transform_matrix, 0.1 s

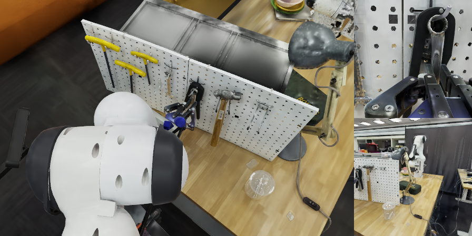R 539 291 241, 99 12 0, 12 -99 1, 15. Camera 136 -16 1057, 35 33 -88, 70 -72 1
matrix: -0.002 0.117 0.993 0.539 0.013 -0.993 0.117 0.291 1.000 0.013 0.000 0.241; gripper: 0.015

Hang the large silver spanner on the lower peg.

matrix: -0.003 0.115 0.993 0.540 0.012 -0.993 0.115 0.291 1.000 0.013 0.001 0.241; gripper: 0.000
